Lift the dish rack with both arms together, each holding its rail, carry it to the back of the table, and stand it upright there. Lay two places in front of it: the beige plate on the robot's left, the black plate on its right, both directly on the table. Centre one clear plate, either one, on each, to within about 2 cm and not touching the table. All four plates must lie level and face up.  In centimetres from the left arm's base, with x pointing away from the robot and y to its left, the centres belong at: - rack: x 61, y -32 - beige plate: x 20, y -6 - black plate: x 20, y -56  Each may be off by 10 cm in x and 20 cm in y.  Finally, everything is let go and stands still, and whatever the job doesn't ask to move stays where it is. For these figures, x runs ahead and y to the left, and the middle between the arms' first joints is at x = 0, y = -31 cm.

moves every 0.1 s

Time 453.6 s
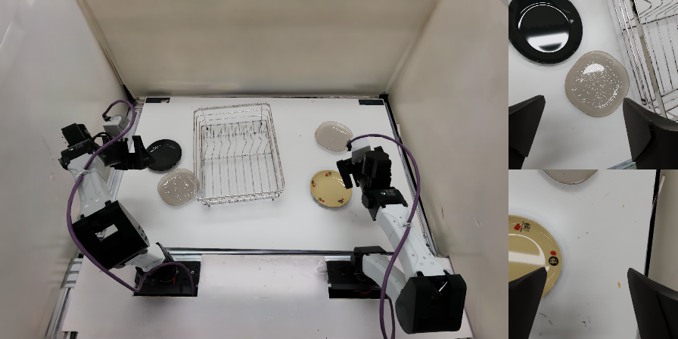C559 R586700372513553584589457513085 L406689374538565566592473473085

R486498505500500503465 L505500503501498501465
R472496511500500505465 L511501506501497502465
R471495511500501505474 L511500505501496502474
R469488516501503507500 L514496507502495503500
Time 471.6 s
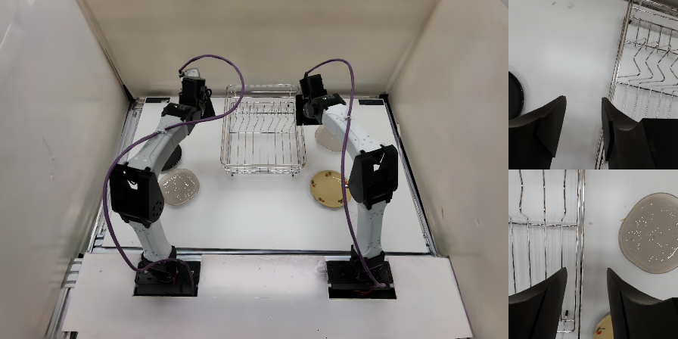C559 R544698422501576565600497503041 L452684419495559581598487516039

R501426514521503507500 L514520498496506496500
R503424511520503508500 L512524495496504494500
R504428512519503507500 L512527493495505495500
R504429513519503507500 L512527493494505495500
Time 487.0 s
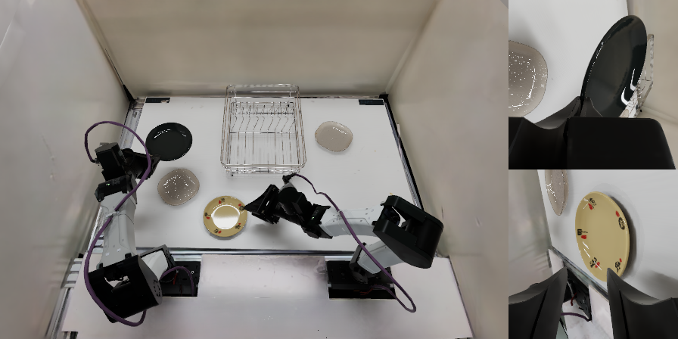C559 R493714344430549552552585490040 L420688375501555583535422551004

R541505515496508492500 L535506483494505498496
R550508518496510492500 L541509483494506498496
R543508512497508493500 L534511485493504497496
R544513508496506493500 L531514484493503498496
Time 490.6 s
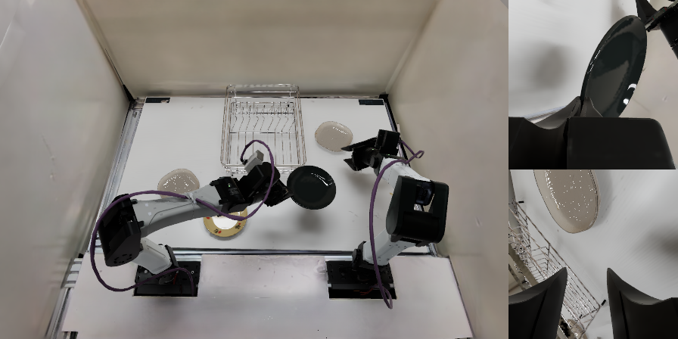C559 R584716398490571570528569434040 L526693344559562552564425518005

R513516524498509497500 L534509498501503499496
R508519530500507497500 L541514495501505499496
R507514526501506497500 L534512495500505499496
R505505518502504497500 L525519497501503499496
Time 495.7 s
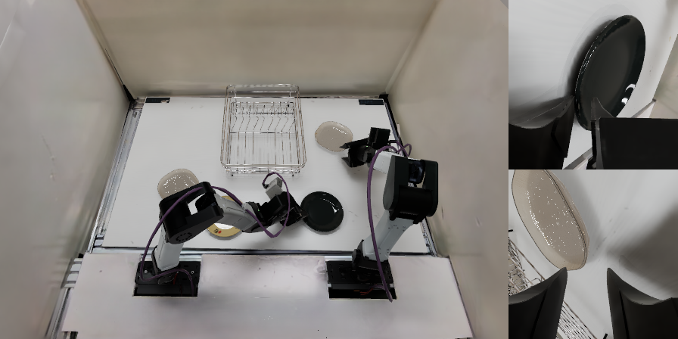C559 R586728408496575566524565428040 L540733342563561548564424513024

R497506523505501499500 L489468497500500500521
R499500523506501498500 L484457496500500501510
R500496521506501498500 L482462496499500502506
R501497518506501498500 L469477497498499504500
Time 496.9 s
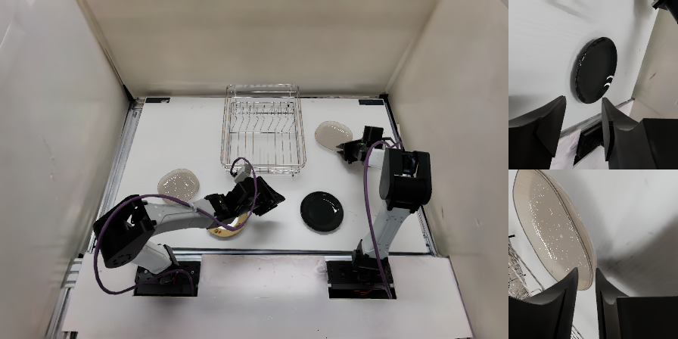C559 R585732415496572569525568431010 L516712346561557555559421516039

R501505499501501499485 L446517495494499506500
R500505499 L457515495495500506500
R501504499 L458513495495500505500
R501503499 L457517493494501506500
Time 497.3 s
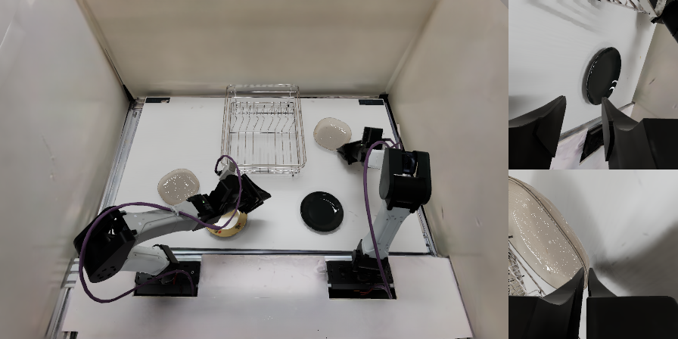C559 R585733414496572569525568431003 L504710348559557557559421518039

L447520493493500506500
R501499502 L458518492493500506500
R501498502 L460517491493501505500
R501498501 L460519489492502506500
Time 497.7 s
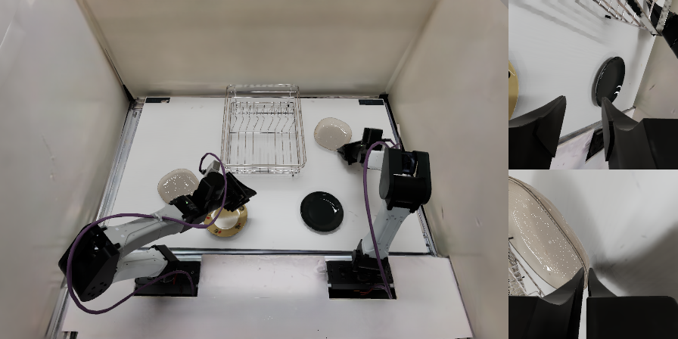C559 R585733414497571570525568431003 L494709350557556560558421519039

R500500500 L449521490491501506500
L460519489492501505500
L463519486492503504500
L463521485491504504500
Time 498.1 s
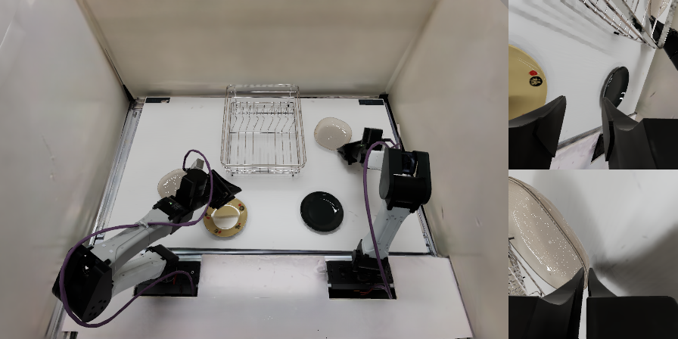C559 R585733415497571570525569432003 L481708353553557563558422521039

L454522487490502504500
L465519486491502504500
R500493500 L469519483490504503500
R499485501 L468520482490505502500
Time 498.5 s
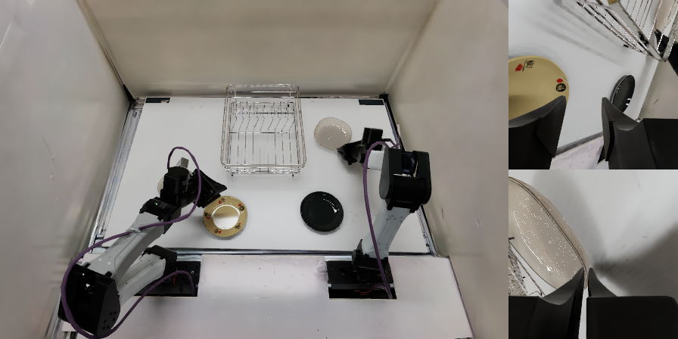C559 R585733415497571570525569432003 L469709355549558565559423524039

R499478501 L458518485490503501500
R499477502 L469516485491503501500
R500463506 L475513483492506500500
R500451509 L475510484492507498500
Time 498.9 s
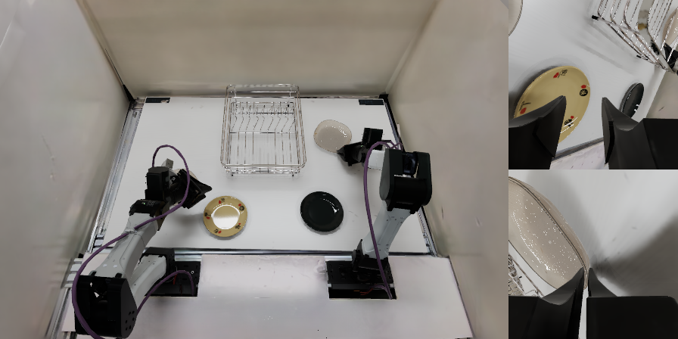C559 R585732413496574567524566429003 L455711355544562564561426529039

R500441512504500499498 L465506488493504498500
R500447511504500499498 L475503490494504497500
R499461507503500499498 L479500490495506497500
R498477503 L478500490495506496500
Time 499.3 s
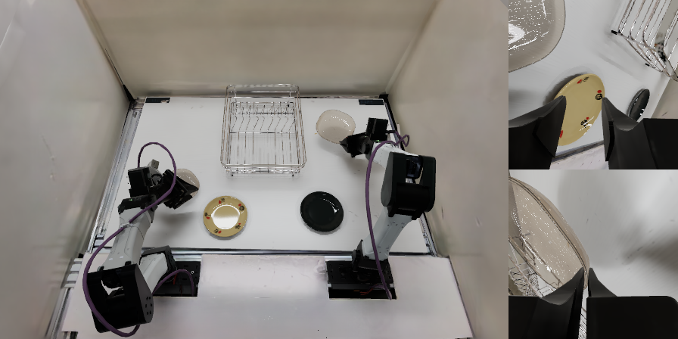C559 R586722415497572569524568430003 L443712356541565564561428534039

R497485500 L467498493496503496500
R497484503 L477498493497504495500
R498482504 L481498492497505495500
R499482505503499500498 L480498492497506494500
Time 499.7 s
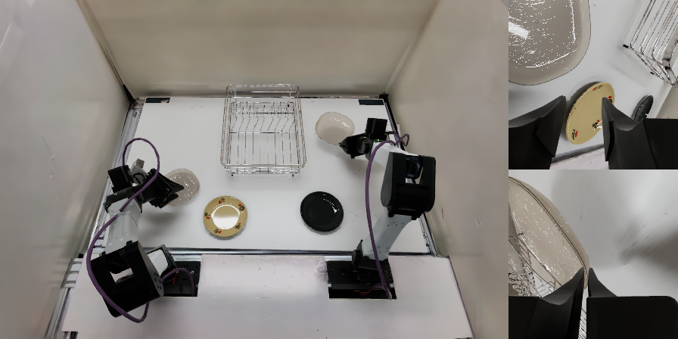C559 R585723414497574567524566429003 L432712357538567564561430536039

R500482506504499500498 L470496495497503494500
R500487504503500500498 L479496495498503494500
R500495502 L482496494498504493500
L482495494499504493500
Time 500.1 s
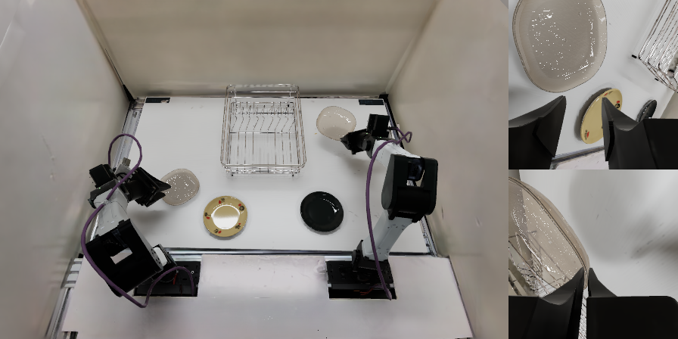C559 R585717416497571570524568431003 L420712358536568564562432538039

R500504499 L471494497498501492500
R499504499 L480496496499501492500
R500503500 L485501495499502492500
R500503500 L489505495500502491500
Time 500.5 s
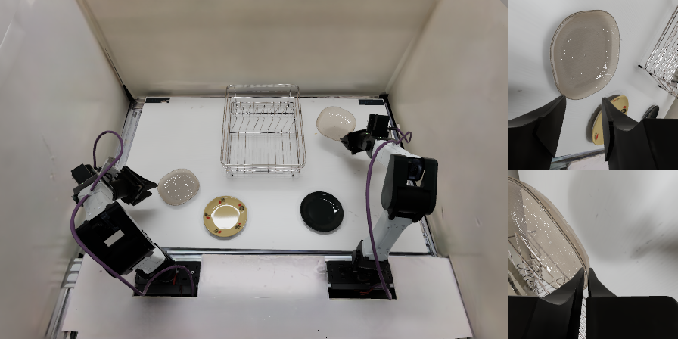C559 R585718416497572570524568431003 L409713359534569564562433540039

R500503500 L486506496499501491500
R500503500 L487506498500501491500
R500503500 L500505497499502491500
R500503500 L510506496499502491500
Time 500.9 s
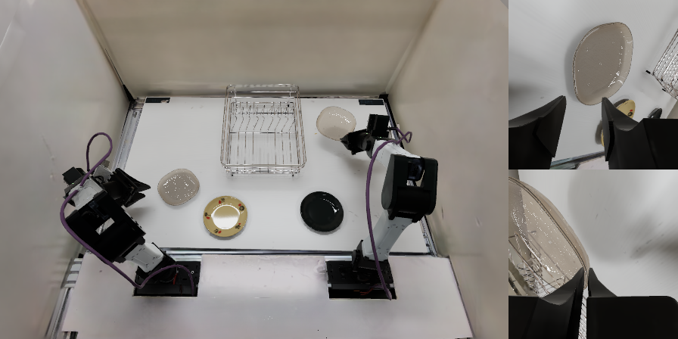C559 R585718416497572570524568431003 L402716359533570563561433542039

R500503500 L516506495498502490500
R500503500 L517507495498502490500
R500503500 L518510494497501490500
R500503500 L519512493496501490500
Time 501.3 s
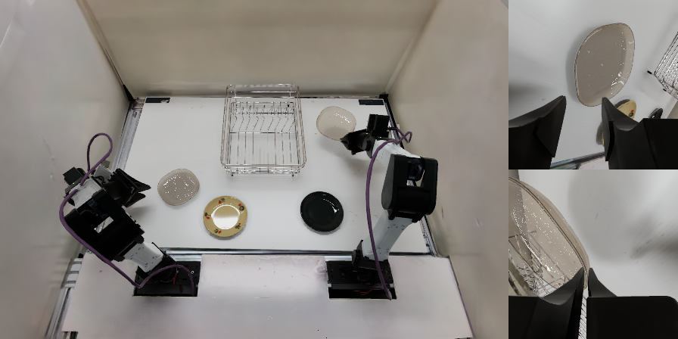C559 R585718416497572570524568431003 L402717359534570562561433542039

R500503500 L521513492495501490500
R500503500 L520513492495501489500
R500502500 L518511491495500490500
L516509491495499490500
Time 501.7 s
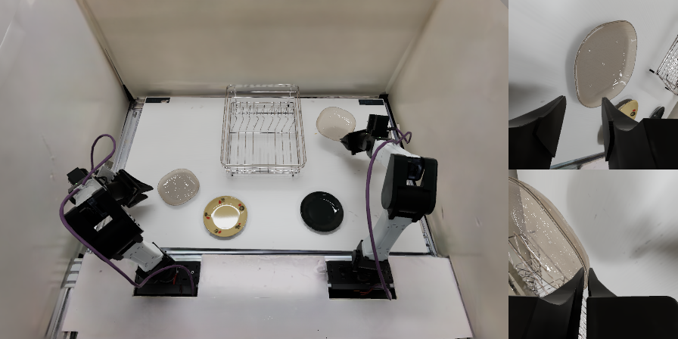C559 R585718416497572570524568431003 L403719360535571561562433542039

L516507491495499490500
L516506491496499490500
L516506491496500491500
L516506491496500490500
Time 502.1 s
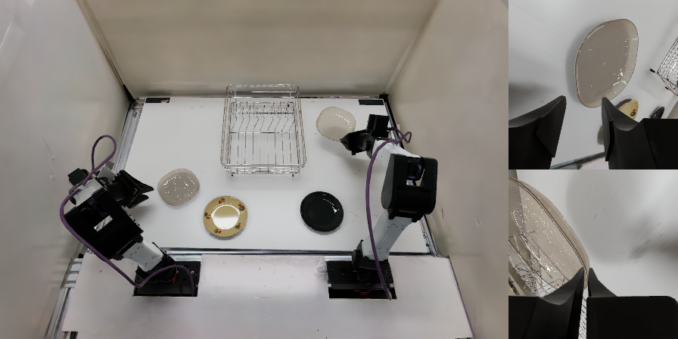C559 R585718416497572570524568431003 L404720359536571561561433542039

L514505492496500491500
L511502495497500492500
L509499497499500494500
L507497498500500496500
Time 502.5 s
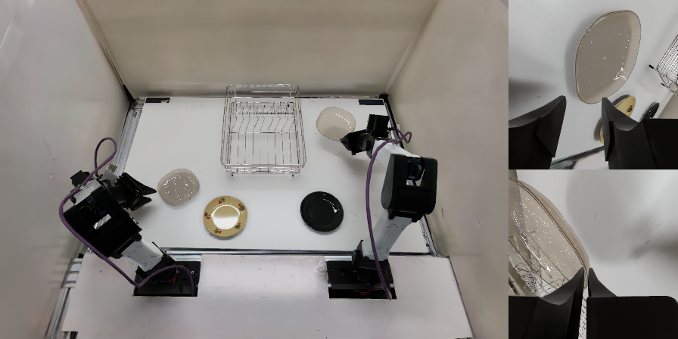C559 R585718416497572570524568431003 L406721358539571559557431545039

L504497499
L502498500
L500498501
L499498501
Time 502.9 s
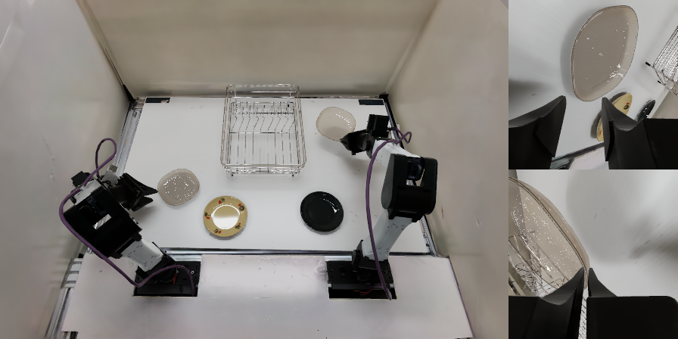C559 R585718416497572570524568431003 L407721357541570559555430545039

hold
hold
L499499501
L499499501
hold
L498499501
L498499501
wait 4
R503501489500497499498 L506507501
R506501479499495499498 L514514501501500502500
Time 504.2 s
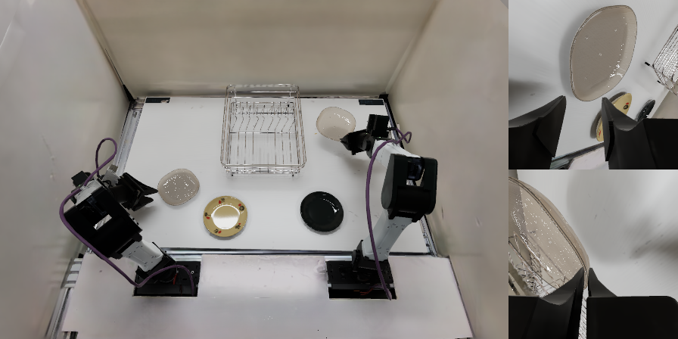C559 R585718416497572570524568431003 L408721357541570559555430544039

R510502465499492499498 L517519501
R513499453498489499498 L515520503500499501500
R512492459500490499498 L505516506
R509490458501488499498 L501515507500498502500
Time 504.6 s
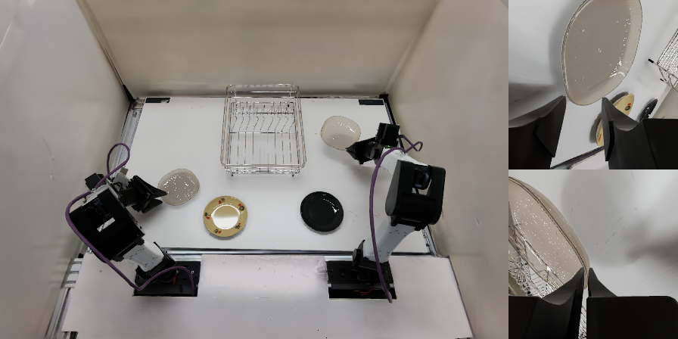C559 R590719406494573569529567432003 L415725357543569559555429543039

R505495455499486499498 L501515507
R503500454497487500498 L501515506
R505502450496487500498 L502517505
R504501448497486500498 L502518504497498501500
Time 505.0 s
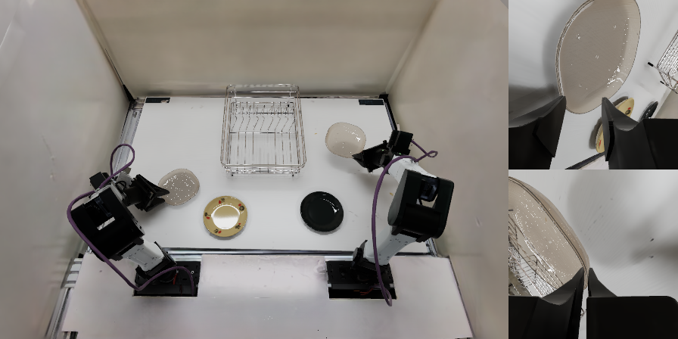C559 R594718396490573568536566434003 L416727359543568560555428542039

R501502451497486500498 L501517503497498501500
R501502449496486501498 L498517500497498502484
R501502448496484501498 L494516498498498502484
R498503451496485502498 L493515496498498502488
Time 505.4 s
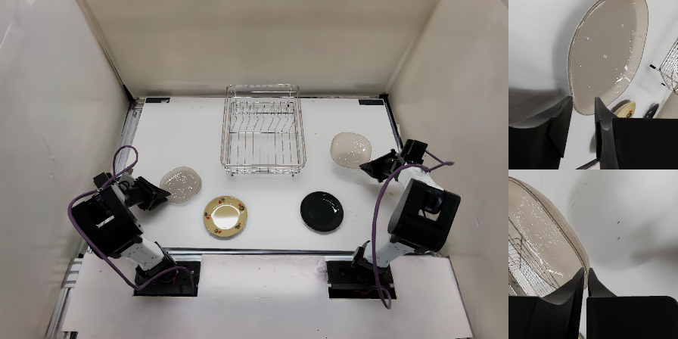C559 R598718384486574566543565437003 L417729360543568560555428542024

R495504446495484502498 L493513497498499502475
R490504444495483502498 L494511497498499502476
R487503447495483503498 L494510497498499502485
R482503445495482503498 L494509497
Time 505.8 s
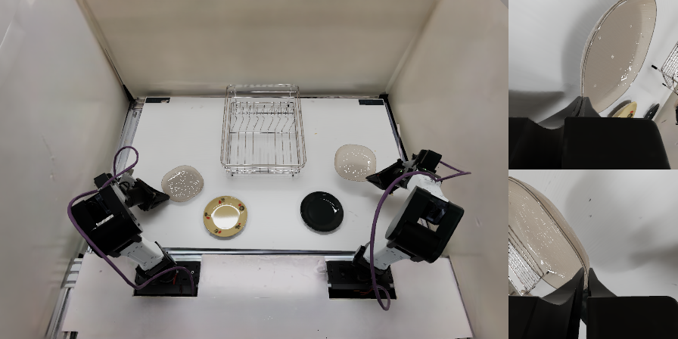C559 R601718373481576562551562440003 L417730360543568559555428543002

R475503444495479504498 L494509497498499502500
R472504450495481504498 L494509497
R465503450495480505498 L495507498
R459503451495479505498 L496506498
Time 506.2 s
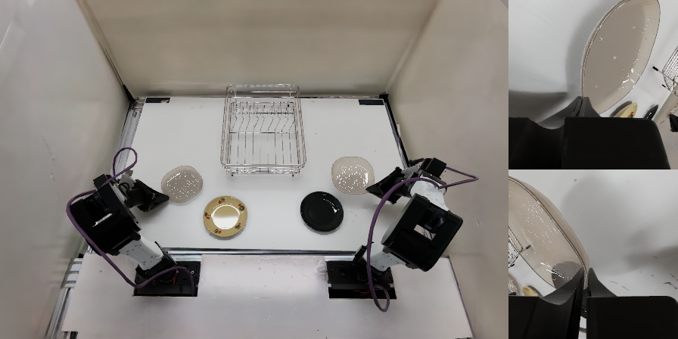C559 R597719362474578557561559447003 L416731360543568559554428544002

R462502458495482506498 L497504498
R457501459495482506498 L498504498
R452501460494481506498 L498503499
R455502463494484506498 L498503498
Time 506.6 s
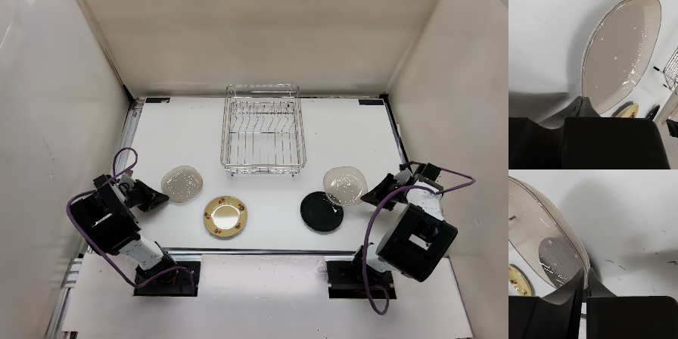C559 R589719354468580551570556456003 L416731360543568560555428543002

R453503462494483506498 L499494499
R457505463493485506498 L500487499
R458506463493485506498 L500481500
R466505469493489506498 L500482501
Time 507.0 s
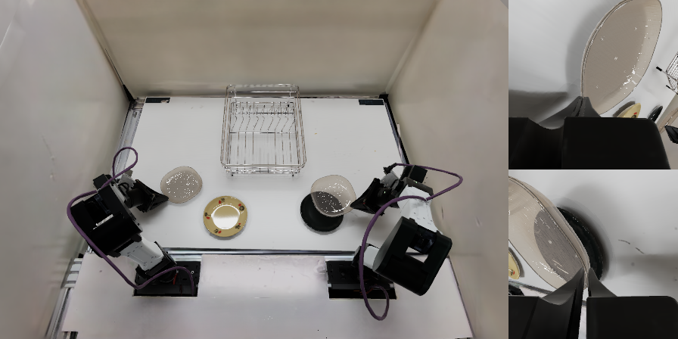C559 R581720349462580546575556465003 L416731359541570559556430544002

R475510474493493506498 L501476503
R481514478494495505498 L503473505
R483518479494496505498 L503469507502500498498
R485517482495496504498 L505467509503501497498
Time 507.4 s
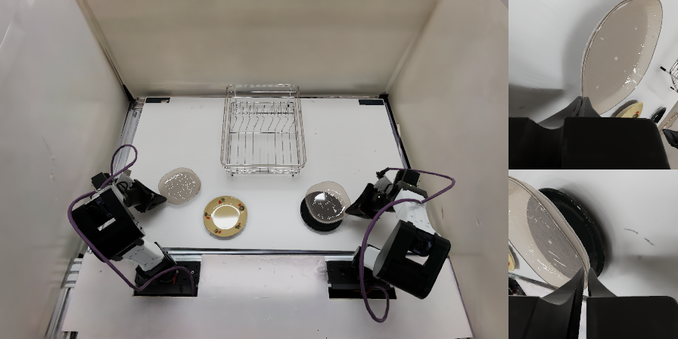C559 R576723344458581541576556467003 L415729357538574556558434548002

R488514486496496504498 L506467510504501496498
R489513487497496503498 L508469510504501495498
R489513487496496503498 L508470509504501494498
R488513486496496503498 L509469509505501494498
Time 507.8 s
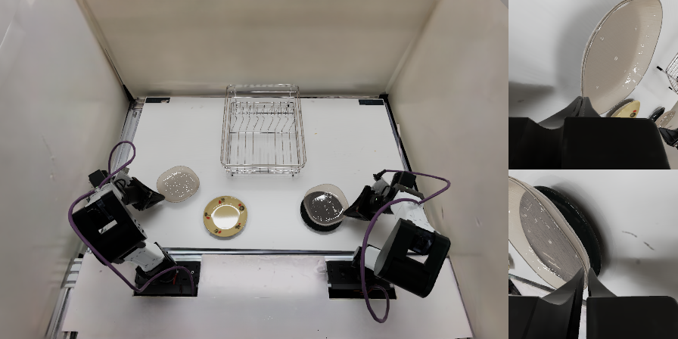C559 R575726344458581540577556468003 L414726358537574556558435548002

R488512486496497504498 L509469510505501495498
R490510486496498504498 L509471510506501495498
R491507486496498504498 L508473510506501495498
R491505487495498504498 L508476510505501494498
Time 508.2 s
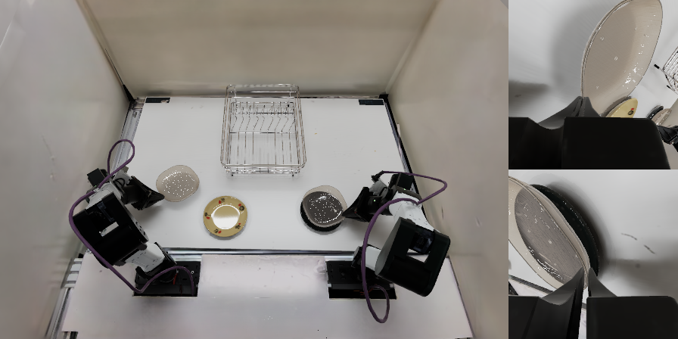C559 R574728344458581540577556469003 L414724357537574556559435548002

R491504487495498504498 L508477510505501494498
R491504487495498504498 L508477511505501495498
R491504487495498504498 L508477511506501495498
R491503487496498504498 L508479510506501495498
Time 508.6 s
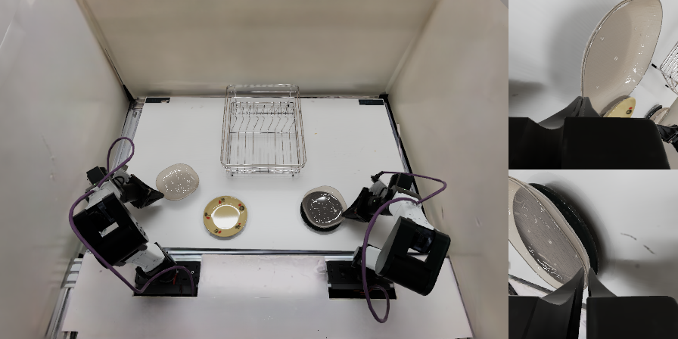C559 R574728343457581539577556469003 L414722359537574557559434547002

R492502489496499503498 L508483507505500494498
R493500492497499503498 L508489504503500494498
R495499496 L506495502501500495498
R497498499 L504498501
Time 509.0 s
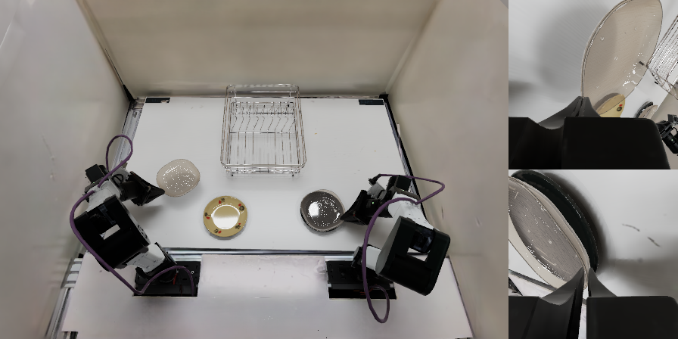C559 R573729341455582536577556468003 L416719360540570559556430545002

R498498500
R499498501
hold
hold
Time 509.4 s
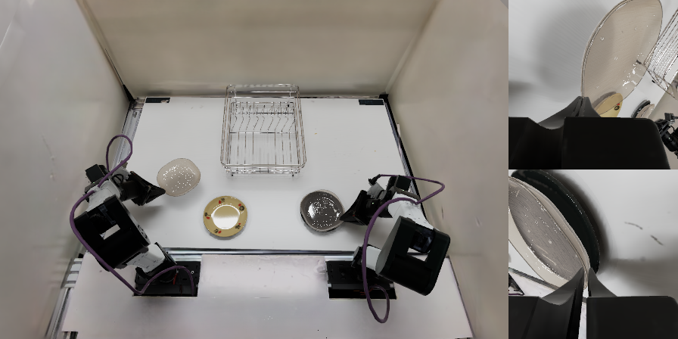C559 R572729341454581536576557468003 L417718360541570559555430545002

hold
hold
hold
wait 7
R501500501501500500514 L511501493500505501498
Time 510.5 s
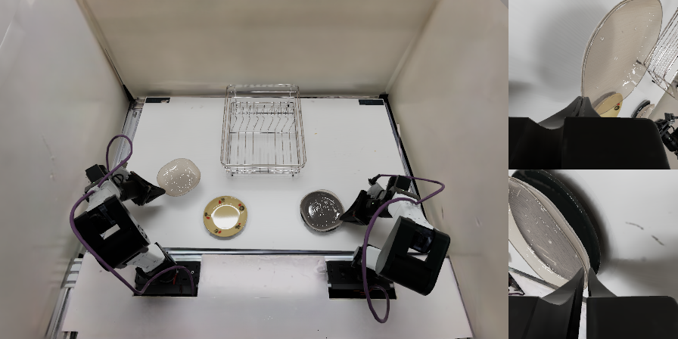C559 R572729341454581536576557468003 L417718360541570559555430545002

R501500501501500500509 L524500485500510501498
R505492502502501499508 L536500477499514501498
R509486504502501498500 L544500469499516500498
R512479505503502498500 L547503464497517499498
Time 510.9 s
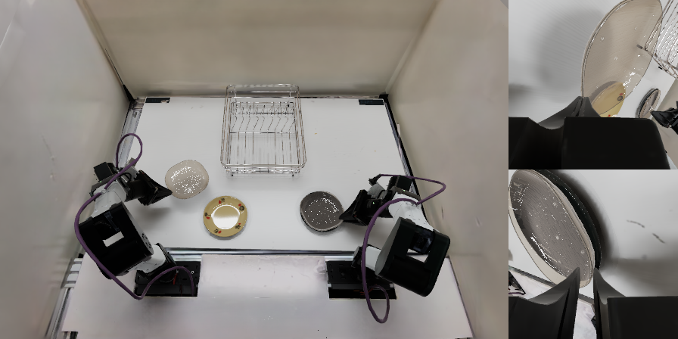C559 R573727341454581537576557469012 L425717357546570555562430536002

R511475503502501498528 L548505462496517499498
R507475496500499499528 L547506462496517498498
R502477490497498501521 L546506462496516499498
R502471488497498501500 L545506462496516499498
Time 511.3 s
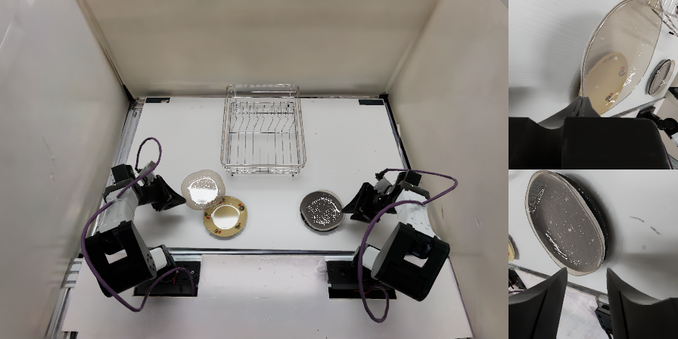C559 R575720341455581538576557469040 L438716349555570546568431524002

R503465489497499501500 L543507462495516499498
R504462491 L539508464494513499498
R503469491 L528509470493508499498
R501474490497499501500 L519516476493504499498
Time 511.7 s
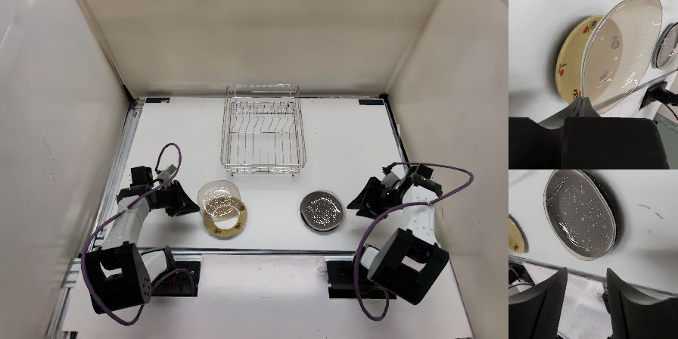C559 R577710341455580539576557470040 L450716342563569536571430511002

R501479489496499501500 L511522482493501500498
R502479491 L508526484494501501498
R503481492 L506524488496501501498
R503484492 L504521492497500502498
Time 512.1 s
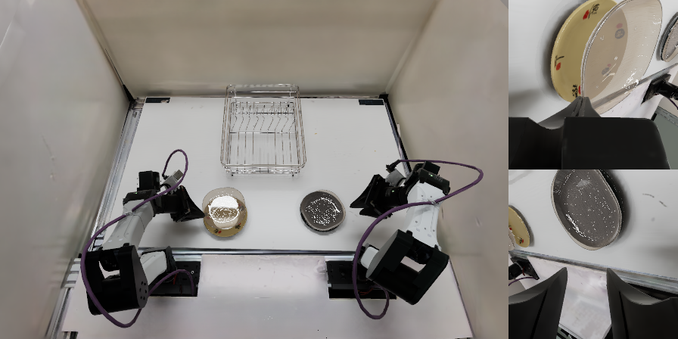C559 R577704339454581537576557470040 L453720338564570532570430511002

R502487493 L502519493498500502498
R502488494 L502518493
R502488495 L502518493
R503488496 L502519492497500501498
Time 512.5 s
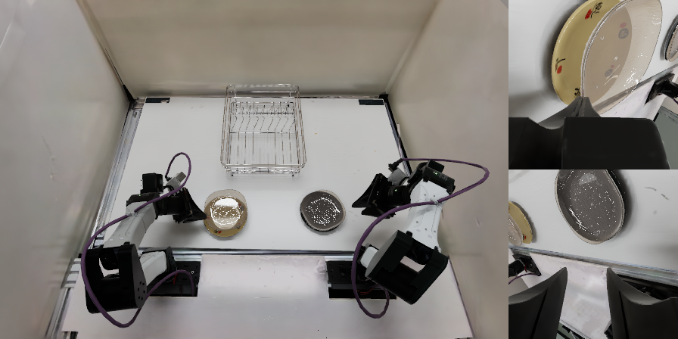C559 R577701338454581537576557470040 L454723338565570531571430510002

R503490496 L502517492497499501498
R502493497 L500514493497499502498
R502496497 L499511494498499502498
R502498498 L498510494498499502498
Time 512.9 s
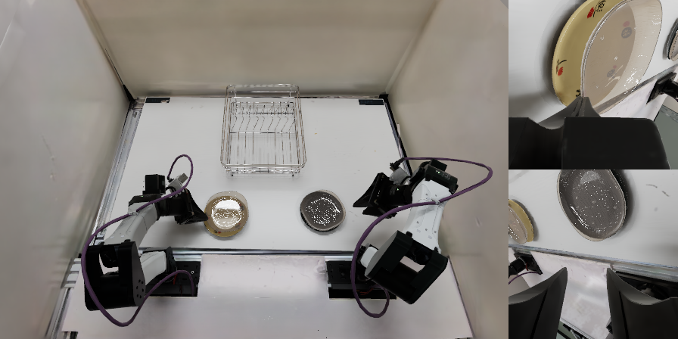C559 R578700338454581536576557470040 L455724337565570530571430509002

R502498498 L498510494498498502498
R502498499 L498510494497498502498
R502498499 L498508494497499501498
R502499499 L499504497
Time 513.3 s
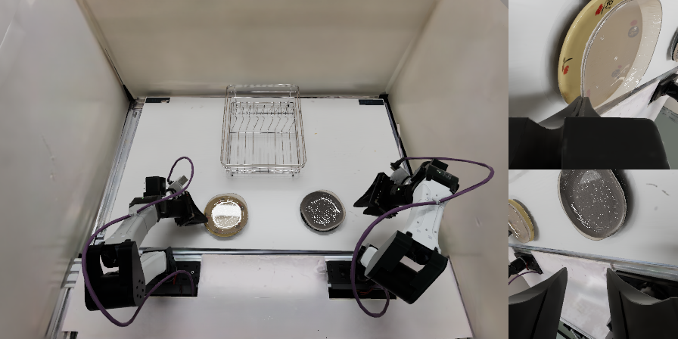C559 R578699338454581536576557470040 L455726336564571529571431512002

L499502499
L500502498
L500501499
hold
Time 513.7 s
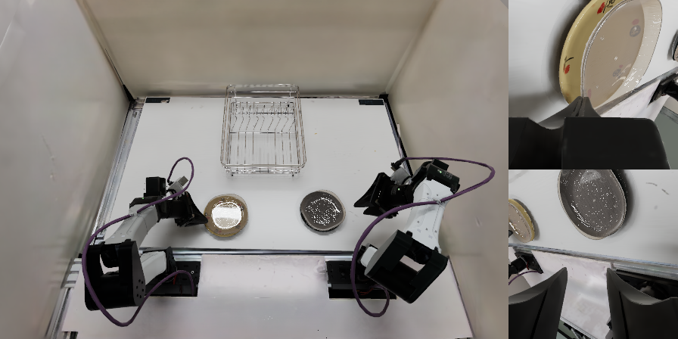C559 R578699338454581536576557469040 L455727336564571529571431512002

hold
hold
hold
hold
